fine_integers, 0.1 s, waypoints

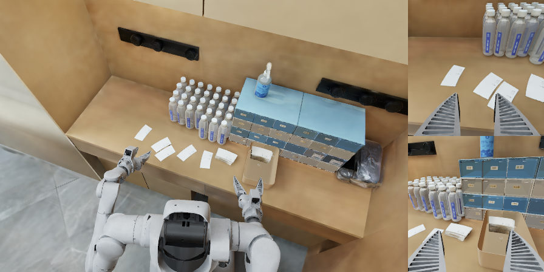R 338 -255 202, 93 1 -36, 0 -100 -3, 119. L 499 305 123, 79 -15 -60, -20 -98 -2, 67. Camera -166 -39 1351, 54 1 -84, 6 -100 3
33812,-25452,20164,-25743,285,-17626,11897,49856,30454,12253,27304,-2963,13743,6670

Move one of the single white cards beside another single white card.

33812,-25452,20164,-25743,285,-17626,11897,53313,31812,11289,27514,-3521,13080,6730
